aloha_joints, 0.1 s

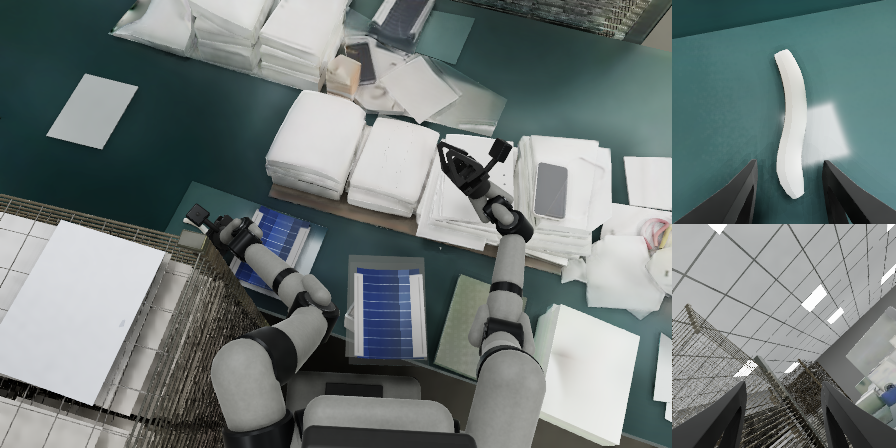R joints -16 9 12 -67 56 40 -86, 575 -152 325, 31 67 67, 77 23 -59, 46. L joints -19 -29 68 -73 -27 23 11, 477 416 16, 35 59 -73, 86 -51 0, 41. Camera 25 52 1212, 38 2 -92, 5 -100 0
[-0.328, -0.510, 1.186, -1.273, -0.468, 0.401, 0.193, 0.45, -0.276, 0.165, 0.215, -1.169, 0.981, 0.698, -1.505, 0.52]

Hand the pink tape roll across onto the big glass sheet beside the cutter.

[-0.330, -0.502, 1.187, -1.267, -0.464, 0.402, 0.192, 0.51, -0.276, 0.165, 0.215, -1.169, 0.981, 0.698, -1.505, 0.53]
